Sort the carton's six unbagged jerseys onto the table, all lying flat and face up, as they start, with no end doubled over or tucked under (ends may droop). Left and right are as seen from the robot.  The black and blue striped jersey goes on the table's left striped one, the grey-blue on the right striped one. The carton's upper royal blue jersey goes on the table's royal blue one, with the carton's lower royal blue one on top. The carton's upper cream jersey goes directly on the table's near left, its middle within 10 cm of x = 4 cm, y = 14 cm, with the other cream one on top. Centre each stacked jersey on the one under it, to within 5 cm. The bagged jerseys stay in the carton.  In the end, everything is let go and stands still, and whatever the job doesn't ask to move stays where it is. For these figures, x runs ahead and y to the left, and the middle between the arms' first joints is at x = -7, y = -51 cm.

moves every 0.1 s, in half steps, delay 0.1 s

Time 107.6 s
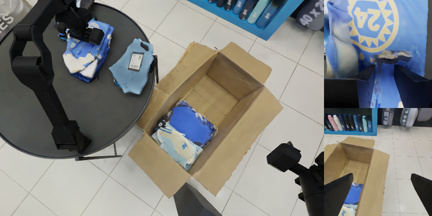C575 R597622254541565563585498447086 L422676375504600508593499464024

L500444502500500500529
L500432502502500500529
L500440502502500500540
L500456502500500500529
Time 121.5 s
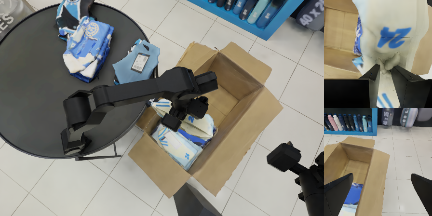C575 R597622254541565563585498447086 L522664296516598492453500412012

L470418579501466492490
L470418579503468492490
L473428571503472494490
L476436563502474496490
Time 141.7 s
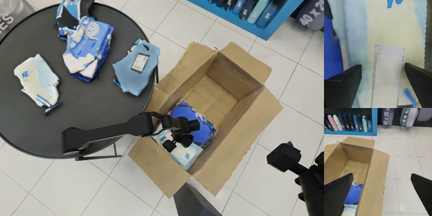C575 R597622254541565563585498447086 L524767269500594467431476431061

L498502500500500500460
L498502500500500500460
L498502500500500500460
L500500498500500500474
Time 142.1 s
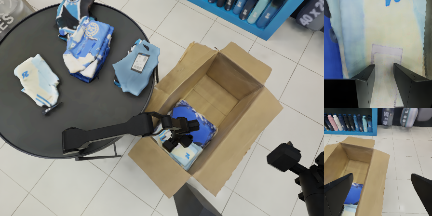C575 R597622254541565563585498447086 L524767269500594467431476431010

L502498500500500500490
L502500500500500500492
L502500502500500500493
L500500500500500500493
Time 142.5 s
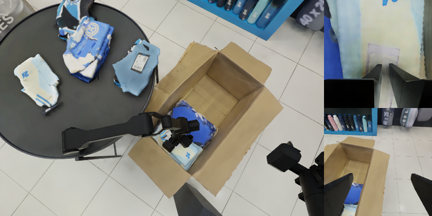C575 R597622254541565563585498447086 L524767269500595467431476431007

L500506498
L500510496
L500506498
L498504498
L498504498
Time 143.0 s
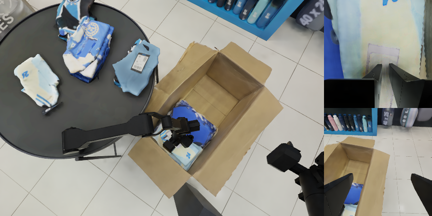C575 R597622254541565563585498447086 L525767269501594467432477431007

L498502498
L500500500
hold
hold
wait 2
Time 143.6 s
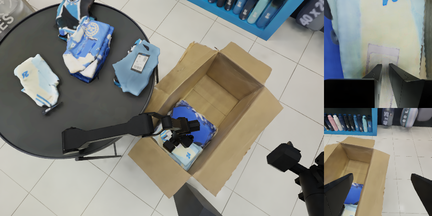C575 R597622254541565563585498447086 L525767269500594467432476431007

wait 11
L500482498
L500462500
L500430500
L502406502
L504390502
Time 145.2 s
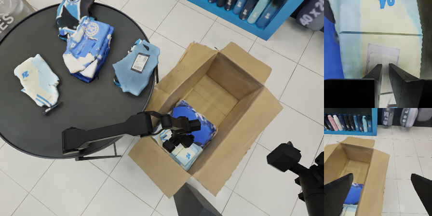C575 R597622254541565563585498447086 L524756269500595467432476431007

L502384500
L500380498
L500380500
L500380500
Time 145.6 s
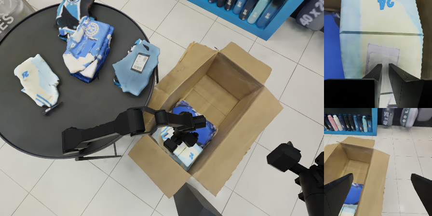C575 R597622254541565563585498447086 L525736269500595468431477431007

L502380502
L499382508500496498493
L496382519500492498493
L485388536502484498493
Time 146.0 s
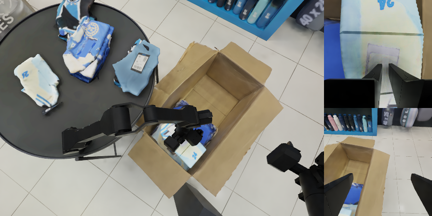C575 R597622254541565563585498447086 L526710271501595468433477430007

L482392546502480496493
L470402561502474496493
L469412571502470496493
L465418576502468496493
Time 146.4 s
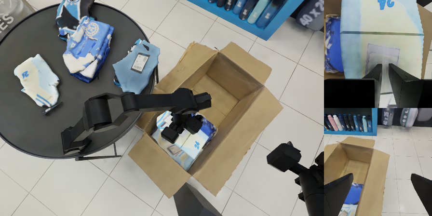C575 R597622254541565563585498447086 L521691282508595470445479419007

L465418578504468496493
L465418578503468494493
L465418578503466494493
L465418578502466496493
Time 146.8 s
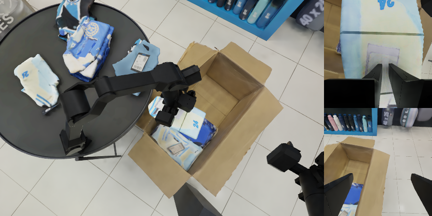C575 R597622254541565563585498447086 L515675298518595475465482408007

L465418578502468496493
L464418580504468496493
L464416580503466494493
L463416578503466494493
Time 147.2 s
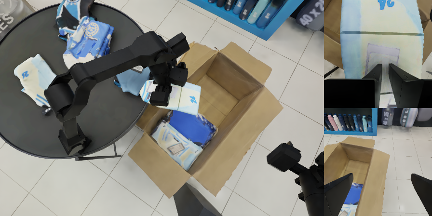C575 R597622254541565563585498447086 L509662312524595481483484403007

L463416578503466494493
L469426569502472496493
L472436561502474496493
L480454542502482498493
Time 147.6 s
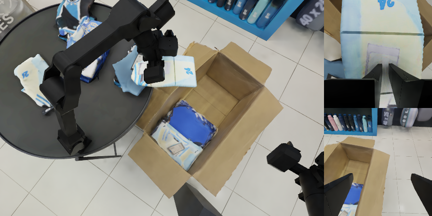C575 R597622254541565563585498447086 L502645328530595489506486401007

L487468529502488498493
L493484513
L498494502
L500496498
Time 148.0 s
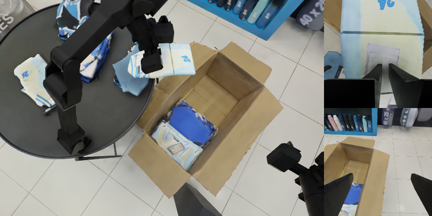C575 R597622254541565563585498447086 L501642332531595491512487402007

L500496498
hold
L500496500
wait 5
L495500507500496500493
L478504522500488500493
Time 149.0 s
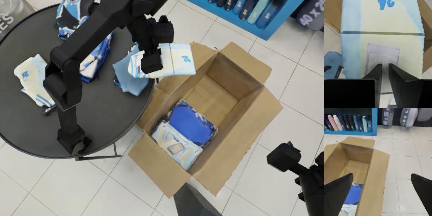C575 R597622254541565563585498447086 L501641332532594491512487402007

L456510544498476502493
L432516565498464502493
L407522577498454502494
L384526586496444502494
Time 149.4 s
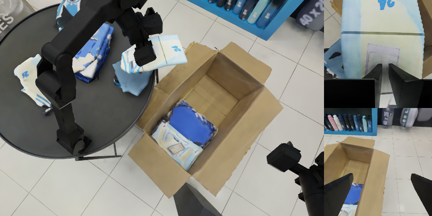C575 R597622254541565563585498447086 L488644344532595498534487407007

L360530586496436502494
L337532580496430500494
L320536568496424500494
L308538551496422500494
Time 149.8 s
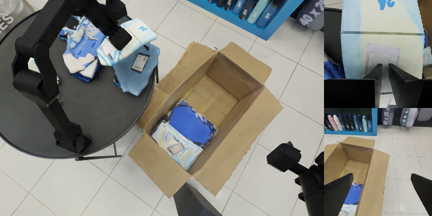C575 R597622254541565563585498447086 L457650360529595511573485433007

L298542530494418501494
L294542508496418498494
L298542486496418498494
L308542465496420498494
